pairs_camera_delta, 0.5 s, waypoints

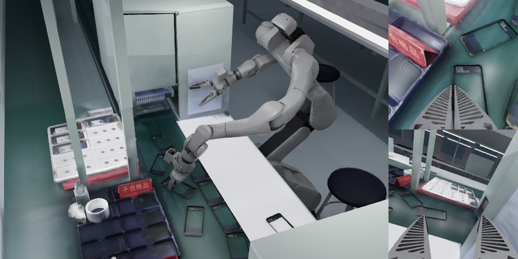R 9 -183 2141, -89 46 -4, -40 -75 53, 119. L -107 270 1822, -33 62 71, 59 -45 67, 2. Camera 1273, 0 -83 -56

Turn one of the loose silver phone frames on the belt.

L: position x=+15 y=-12 z=-26 rotation rx=+0.0 ry=+0.8 rz=-0.3 grip=-2
